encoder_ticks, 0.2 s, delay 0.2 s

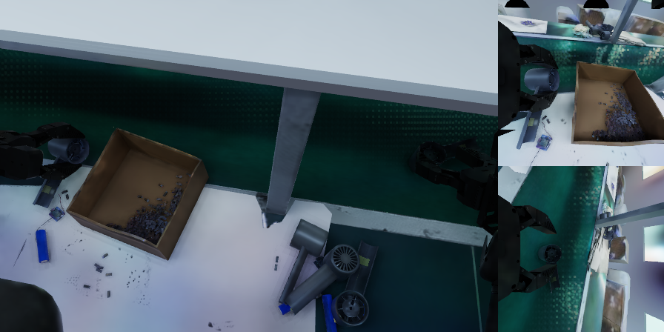R joints -1 -47 -19 -90 -24 41 40, 553 -514 92, 75 25 -61, 31 -95 0, 82. L joints 9 63 -7 -126 -21 20 -48, 446 257 70, 57 -30 -77, -79 8 -61, 60. Camera 120 -183 770, 45 8 -89, 17 -99 0
2036,1517,1836,1023,1770,2517,2507,82,2146,2770,1966,613,1808,2280,1503,60

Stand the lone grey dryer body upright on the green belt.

2283,1538,1666,813,1748,2536,2567,82,1997,2591,1983,813,1902,2247,1601,19
